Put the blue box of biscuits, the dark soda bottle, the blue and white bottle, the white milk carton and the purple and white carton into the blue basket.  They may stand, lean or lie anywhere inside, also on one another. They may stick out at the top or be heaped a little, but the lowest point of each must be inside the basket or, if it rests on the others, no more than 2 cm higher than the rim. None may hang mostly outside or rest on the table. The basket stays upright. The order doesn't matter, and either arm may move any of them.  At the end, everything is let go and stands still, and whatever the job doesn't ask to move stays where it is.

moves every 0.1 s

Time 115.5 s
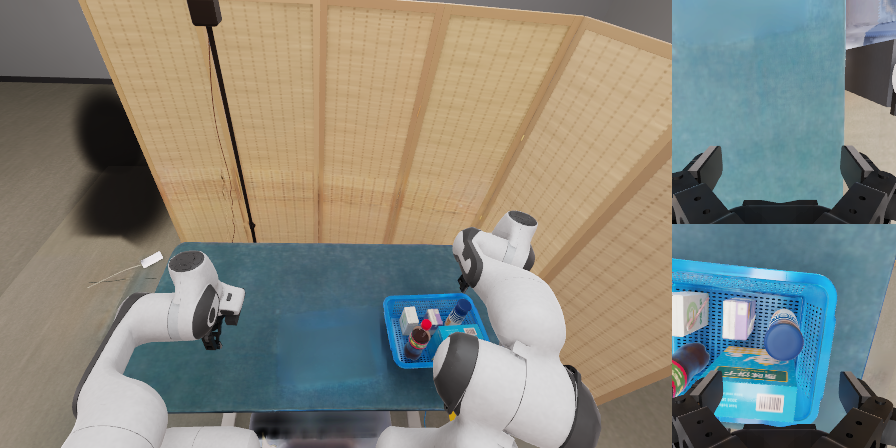C546 R622720388500600500599500516085e568625285 L426718347500600500497500400085e434636229

hold
hold
hold
hold
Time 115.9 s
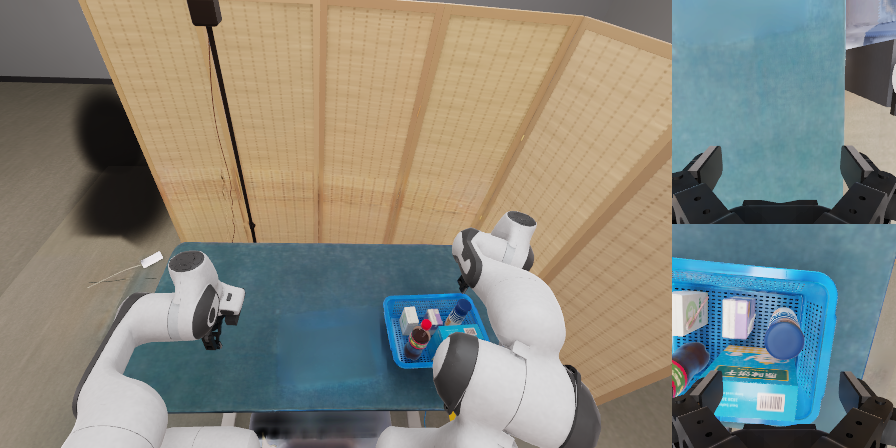C546 R622720388500600499599500515085e568625285 L426718347500600500497500400085e434636229

hold
hold
hold
hold
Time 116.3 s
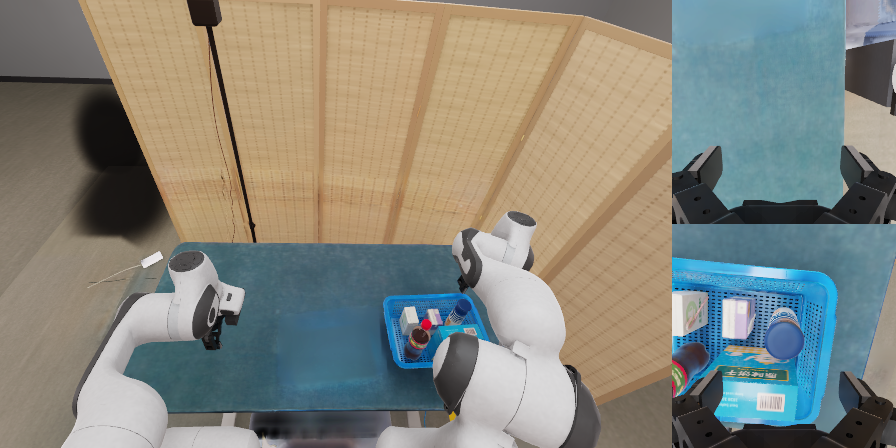C546 R622720388500600499599500515085e568625285 L426718347500600500497500400085e434636229

hold
hold
hold
hold
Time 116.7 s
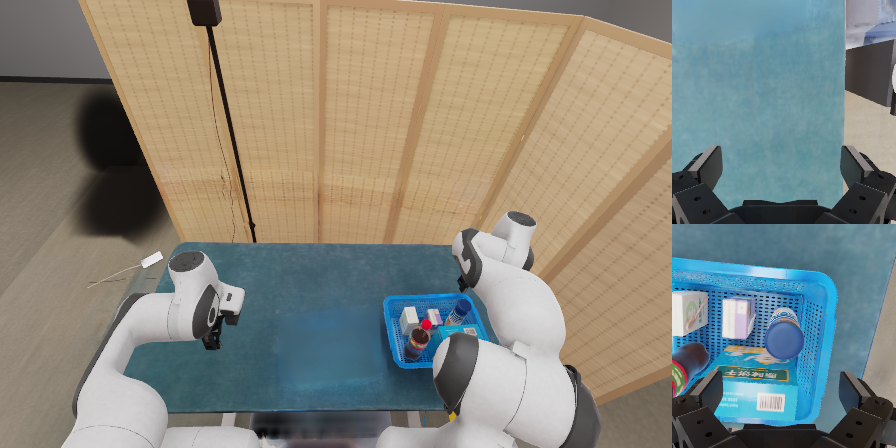C546 R622720388500600499599500515085e568625285 L426718347500600500497500400085e434636229

hold
hold
hold
